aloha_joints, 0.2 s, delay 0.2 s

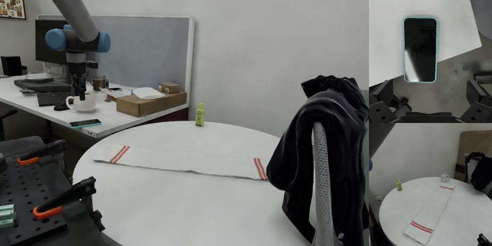R joints -191 -40 77 -126 -90 49, 753 -5 142, 0 0 -100, -86 -51 0, 85. Camera -388 -354 423, 94 -11 -33, -10 -99 6
[-3.327, -0.705, 1.336, -2.205, -1.575, 0.855, 1.00]

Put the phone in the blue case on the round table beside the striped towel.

[-3.322, -0.602, 1.254, -2.222, -1.575, 0.860, 1.00]
